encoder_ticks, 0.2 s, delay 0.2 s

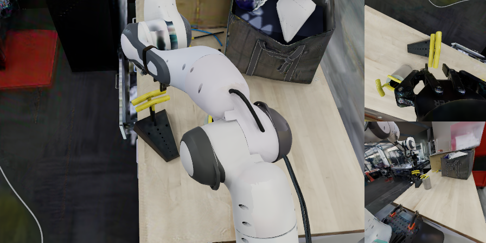R joints 8 41 8 -70 -1 109 80, 711 194 259, -5 6 -100, 92 39 -3, 46. Camera -76 181 1197, 56 -4 -83, -9 -100 -1
2144,2516,2139,1252,2035,3285,2959,46

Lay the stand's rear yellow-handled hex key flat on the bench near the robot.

2152,2561,2138,1334,2043,3242,2988,46
